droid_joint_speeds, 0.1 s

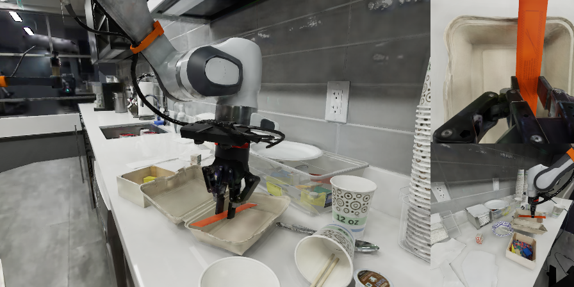R joints 4 12 -17 -127 -3 129 -22, 482 -122 58, -21 -4 -98, -18 98 0, 27. Camera 130 -491 330, 64 73 -23, 75 -67 -2

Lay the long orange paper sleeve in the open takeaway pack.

[0.00, -0.01, 0.00, -0.01, 0.00, 0.00, -0.01, 0.95]
